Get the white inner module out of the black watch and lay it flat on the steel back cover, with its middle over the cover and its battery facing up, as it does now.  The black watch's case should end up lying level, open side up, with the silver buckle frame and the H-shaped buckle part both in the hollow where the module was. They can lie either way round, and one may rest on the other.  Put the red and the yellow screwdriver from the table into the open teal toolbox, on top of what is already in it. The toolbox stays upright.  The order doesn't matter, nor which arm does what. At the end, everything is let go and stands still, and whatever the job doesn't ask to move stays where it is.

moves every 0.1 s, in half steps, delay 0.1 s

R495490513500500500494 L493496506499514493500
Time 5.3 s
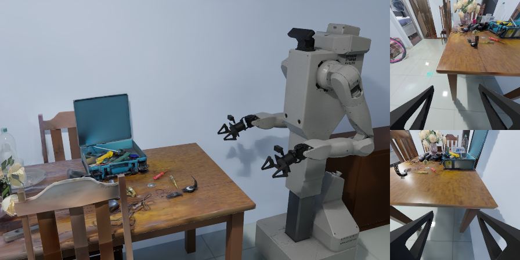C520 R540696762412535468465496593090e690688815 L588699642415536462460501592089e733688707 E500542

R488480525500500500494 L485492509500528485500
R484474534500500500489 L483488504497536481492
R484472534500500500494 L481478499494536483492
R485474531500500500490 L482480501494536483491
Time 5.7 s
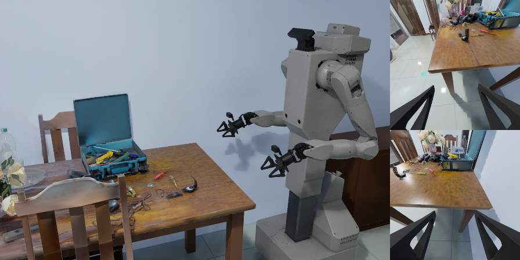C520 R538692768412536468464496593076e689688817 L586699646414547482481504598081e733689694 E500542

R483474530499500502494 L481484503494536483500
R482472529499500502489 L481484505496536483493
R483472532500502500493 L481486505497536481495
R483472530500502500490 L481486503495536481493
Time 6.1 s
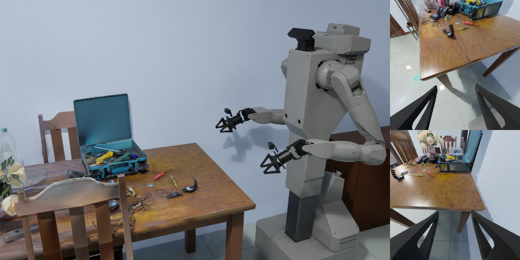C520 R536687775412536468465496594062e687688820 L582696648418557503508506600073e731687671 E500542

R485476526499500502494 L483488500494534483495
R490486515 L486488497496522490500
R493494506 L486488497496522490500
L487492505498528484500e465456391
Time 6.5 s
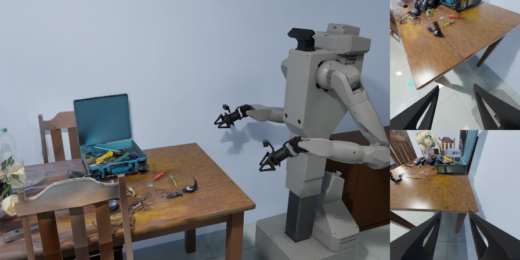C520 R534684779412535469465496594056e685688822 L580694649425564517527506596068e726682651 E500542

R497500497 L490494504498522488500e474460410
L487486484493520491491e470456410
L488488493495522487491
L488494502496522488495
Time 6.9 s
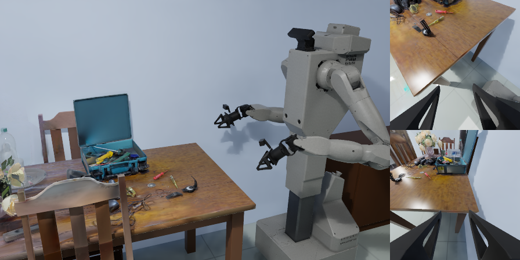C520 R534684779412535469465496594056e685688822 L578695652435571529544503590059e720675636 E500542

L484486496496520490500
L485488494496522488500
L486488497496524488500e455446425
L488486487495512496500e473462450
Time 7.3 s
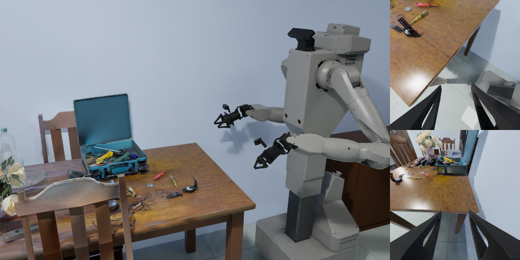C520 R533683779412535468465496594056e684688822 L577694654447576539558498582059e714670626 E500542

L492488484
L499496493
L501502503
hold
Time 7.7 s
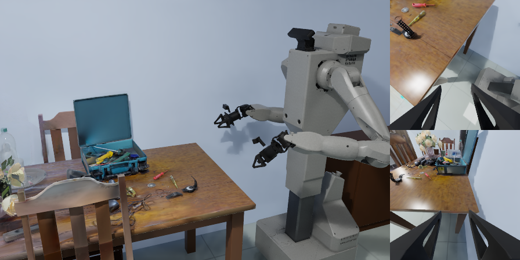C520 R533683779412535468465496594056e684688822 L575692652448577538559500581059e711665620 E500542

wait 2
Le500478478
Le499456459
L503498497e498440445
L497492486e497436445
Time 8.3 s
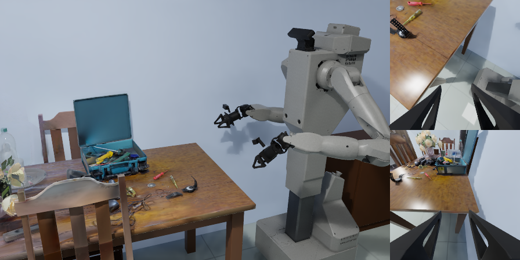C520 R533683779412535468465496594056e684688822 L576693653449577539559499581059e711661616 E500542

L497494492e492432445
L503502503e492428445
L503504497e490422444
L500498494e488418445
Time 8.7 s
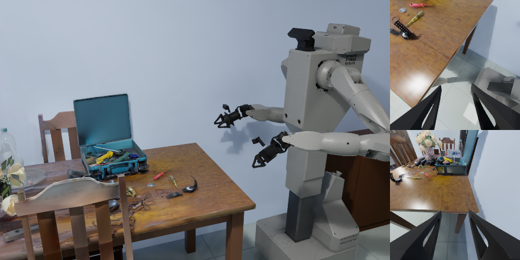C520 R533683779412535469465496594056e684688822 L576693654449576539560500580059e709650608 E500542

L499494487e485414446
L501496487e485418453
L504502491e486424460
L505504493e486432464
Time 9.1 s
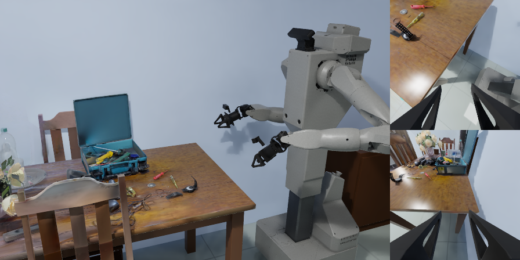C520 R533683779412535468465496594056e684688822 L575692653448577538560501580059e706639601 E500542

L503500493e485436468
L502500490e485438472
L502500490e486442475
L501500492e485448479
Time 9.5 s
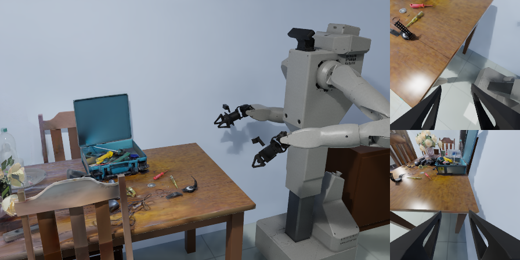C520 R533683779412535468465496594056e684688822 L575692653448576538560501580059e704631596 E500542

L504502495e484452481
L502502494e485454483
L502500496e484456485
L500500496e484458485
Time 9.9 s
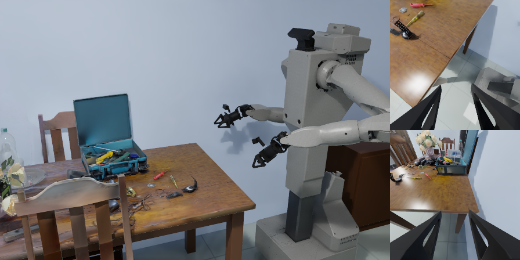C520 R533683779412535468465496594056e684688822 L575692653448577538560500580059e702624594 E500542

L502500496e484458487
L503502497e484460487
L502500496e483460489
L500498496e483462489
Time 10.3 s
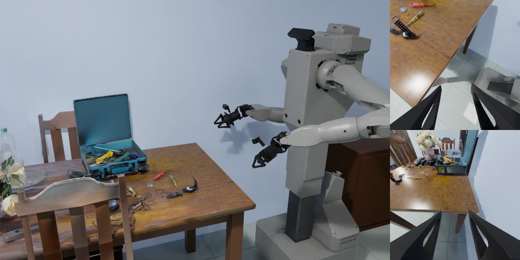C520 R533683779412535468465496594056e684688822 L575692653448577538560500580059e699619592 E500542

Le482462491
Le482462491
L502502496e482462491
Le480462492
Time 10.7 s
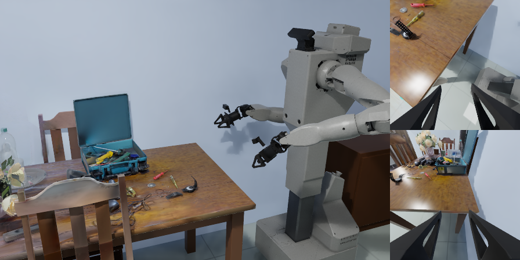C520 R533683779412535468465496594056e684688822 L575692653448577538559500580059e697613590 E500542

Le480460492
Le476452495
Le476450497
R502496501 Le477448499
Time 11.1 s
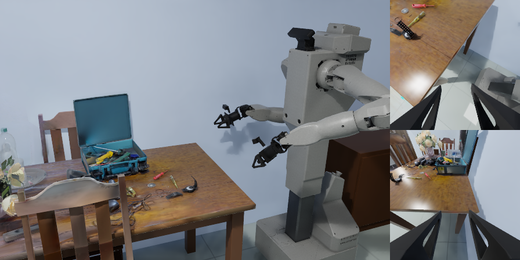C520 R533684779412535468465497594056e685686822 L575692652447576538559501580059e694607589 E500542

R502490501 L509500499e480448501
R502494501 L510504497e481450503
L506506500e479454504
L504504502e478458506
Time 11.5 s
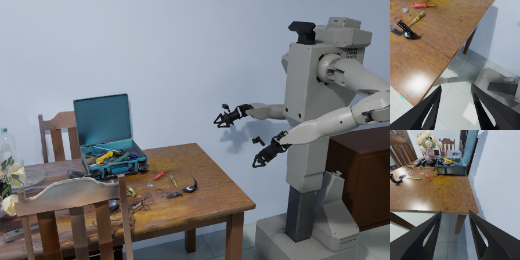C520 R533683779412534468465496594056e686677822 L575692652448576538559500581059e691600590 E500542

L503504503e478464506
L506508502e483468506
R501504498 L504510500e483472506
R501506498 L503508499e484476507
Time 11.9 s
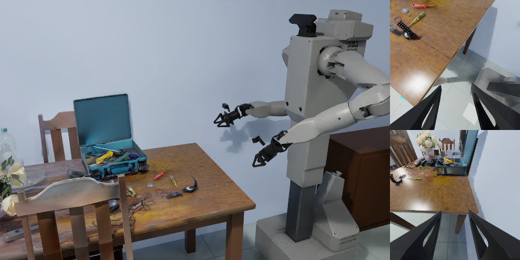C520 R533682779412535468465496594056e687668821 L576691652448577538559500581059e688595590 E500542

R502506501 L500506500e484478507
R500508500e502454496 L500508500e484478507
R502510501 L502508501e482476508
Le486476507
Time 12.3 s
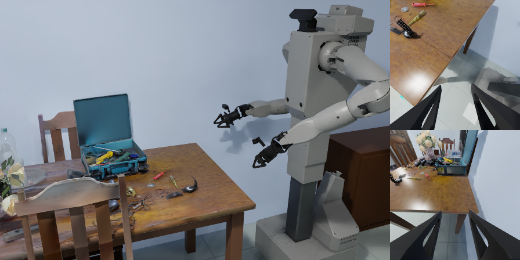C520 R533684779412535468465497594056e687662821 L576693652449577538559500581059e686592591 E500542

Re499462497 L496498498e487478506
Le486480507
Le489482506
Re497468497 L498504499e487484506
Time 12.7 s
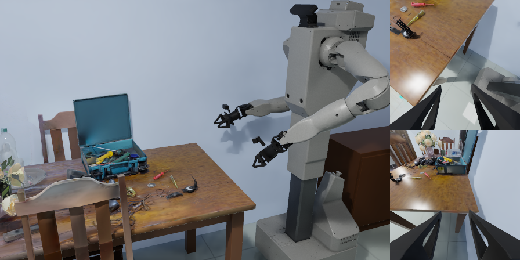C520 R533683779412534468465496594056e687656820 L576692652448576538559500581059e685589592 E500542

R500504500 L500504500e487484506
Le490486504
Re497472497 Le489486506
Le491486505
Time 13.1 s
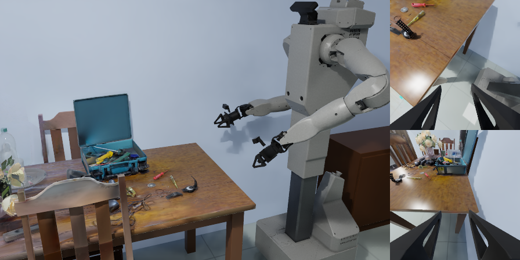C520 R533684779412535468465496594056e687654820 L576692652448577538559500581059e684587593 E500542

hold
Re499486497
Re499486497
hold
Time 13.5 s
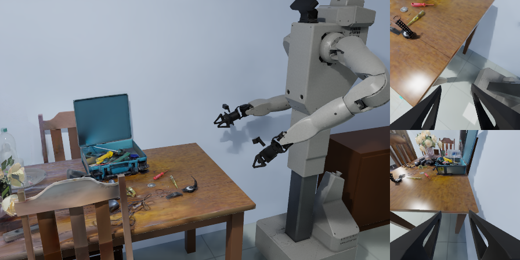C520 R533684779412535469465496594056e687652820 L576693652448577538559500581059e683586593 E500542

hold
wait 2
B505501502
B510502504
B515503505
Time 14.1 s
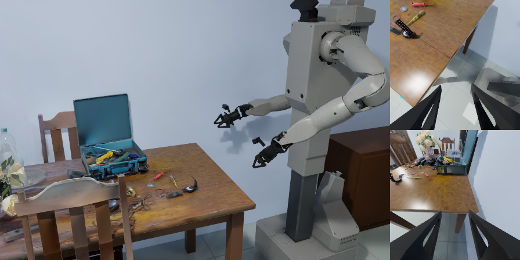C520 R533684779412535468465496594056e686651819 L576693652448577538559500581059e682586593 E500542

B518504506
B519505507
B520505507
B520505507
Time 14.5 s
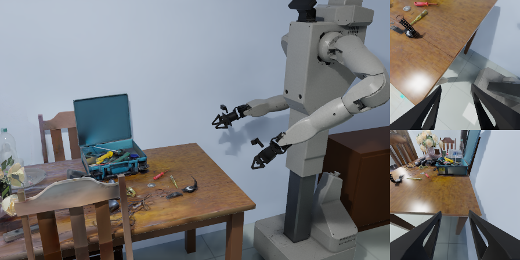C520 R529684775412535467464496593056e681651817 L573693649448577537558500582059e680586591 E500542

B520505507
B520505507
B520505507
B520505507
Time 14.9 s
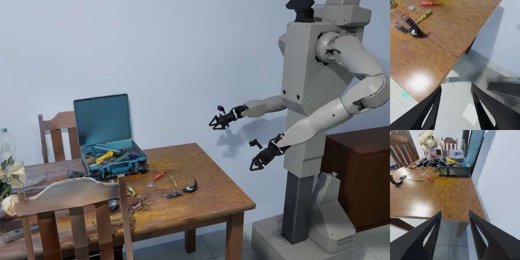C520 R524684770413535466462496593056e676651815 L570693644447577536557500583059e679586588 E500542

B520505506
B520505506
B520505507
B520505507
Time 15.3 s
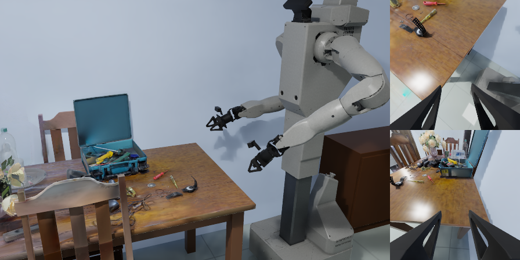C520 R519684765413535465461496592056e671651812 L567693640447577536555500583059e677586585 E500542

B520505507
B520505507
B520505507
B520505507
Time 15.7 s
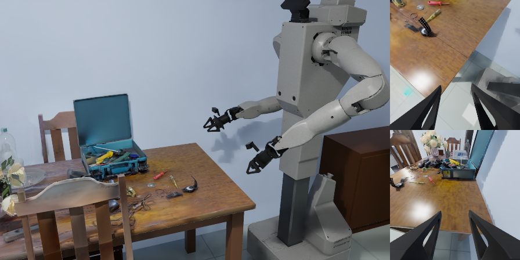C520 R515684760414535463460496591056e666651809 L565693636446577535554500584059e675586583 E500542

B520505507
B520505506
B520505506
B520505507
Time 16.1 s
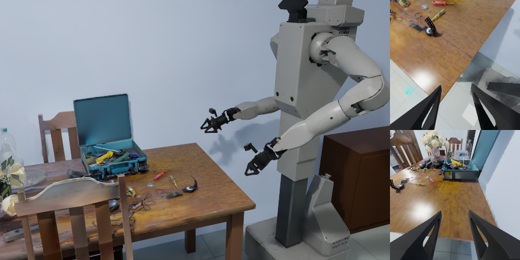C520 R510684755414535462458496591056e661651806 L562693632446577534553500585059e673586580 E500542

B520505507
B520505507
B520505507
B520505507
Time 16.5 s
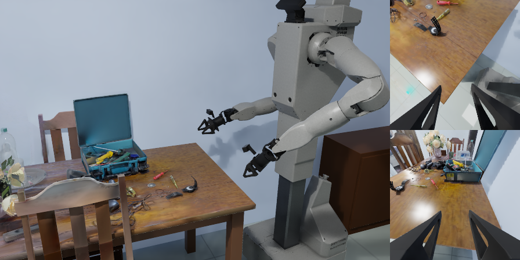C520 R506684750415535461457496590056e656651803 L559693627445577533552500586059e671586577 E500542

B520505507
B520505507
B520505507
B520505506
